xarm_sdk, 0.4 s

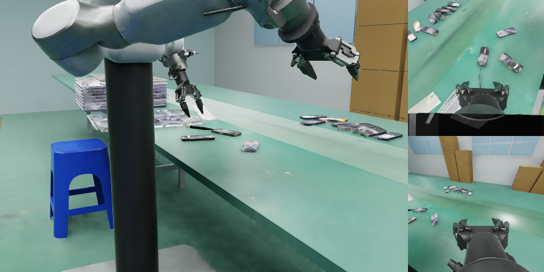R 297 -463 240, 77 29 -57, 37 -93 2, 89. L 305 264 57, 24 -37 -90, -85 -53 0, 89. Camera -288 -1091 300, 41 89 -22, 91 -42 0
right.set_servo_cartesian([297.3, -462.8, 239.9, 177.6, -54.9, 23.6])
right.set_gripper_position(850)
left.set_servo_cartesian([305.2, 264.3, 57.0, -179.9, -26.3, -57.9])
left.set_gripper_position(850)

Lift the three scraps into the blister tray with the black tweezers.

left.set_servo_cartesian([306.3, 264.1, 49.7, -179.9, -26.2, -57.5])
left.set_gripper_position(348)
